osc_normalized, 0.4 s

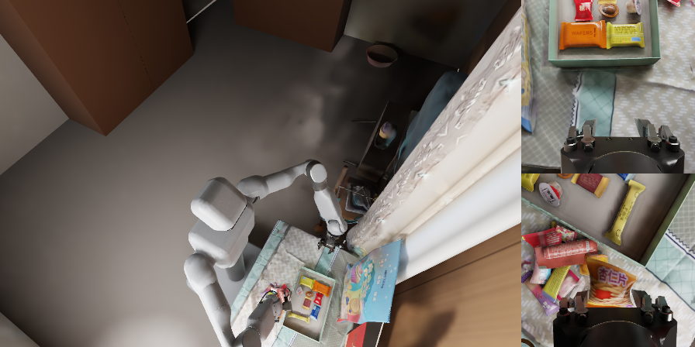R 349 -142 102, 6 4 -100, 59 -81 0, 61. L 461 301 130, 0 -20 -98, -100 -8 2, 56. Camera 367 -347 1858, -25 47 -84, 88 47 0

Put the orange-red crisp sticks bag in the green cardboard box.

[0.073, 0.055, 0.035, 0.124, -0.099, 0.291, -0.34, 0.000, 0.000, 0.000, 0.000, 0.000, 0.000, -0.29]
